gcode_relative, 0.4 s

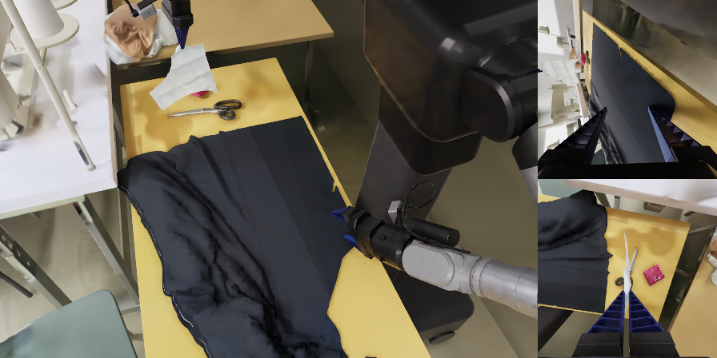R 429 -488 271, 14 3 -99, 21 -98 0, 9. L 140 58 45, 25 -79 -56, -36 46 -81, 77. Camera 463 556 904, -17 -62 -77, -96 27 0

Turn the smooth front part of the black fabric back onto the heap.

T1 G91 G1 X0.0 Y0.0 Z0.0 A0.0 B0.0 C0.0 S0.0
T2 G91 G1 X0.0 Y0.0 Z0.0 A0.0 B0.0 C0.0 S78.6
